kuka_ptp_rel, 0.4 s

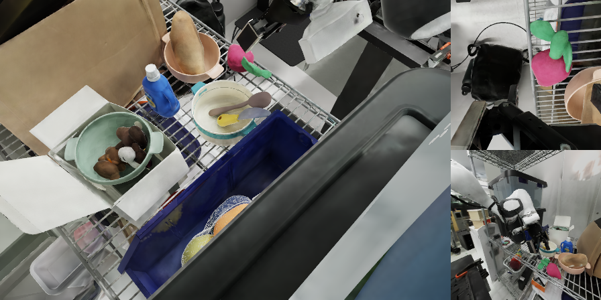R joints 59 63 -61 -116 45 142 65, 586 -109 104, 2 -44 -90, 100 0 2, 77. Camera 938 208 546, -28 -35 -89, -76 65 -1

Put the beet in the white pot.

PTP_REL {A1 -4.89, A2 1.75, A3 4.60, A4 1.99, A5 1.05, A6 4.23, A7 -1.36}
GRIP(77.1)
